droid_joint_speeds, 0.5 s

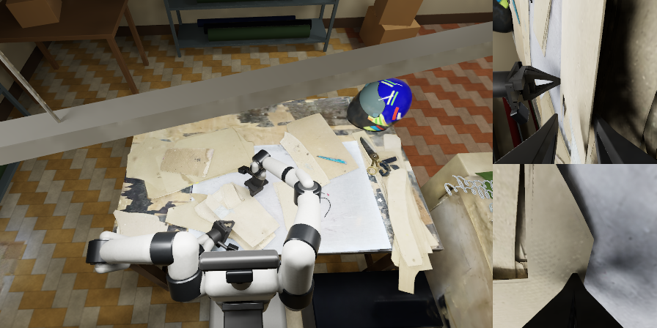R joints -65 14 -75 -60 69 67 -24, 435 -49 18, -21 25 -94, 61 -72 -33, 0. L joints -47 71 -107 -134 -51 29 10, 264 48 76, 60 -62 -50, -36 35 -86, 31. Camera -160 -24 1204, 54 0 -84, -4 -100 -2

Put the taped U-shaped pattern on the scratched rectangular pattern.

[0.00, 0.00, 0.00, 0.00, 0.00, 0.00, 0.00, 1.00, 0.08, -0.04, 0.07, 0.01, -0.05, 0.02, -0.04, 0.88]
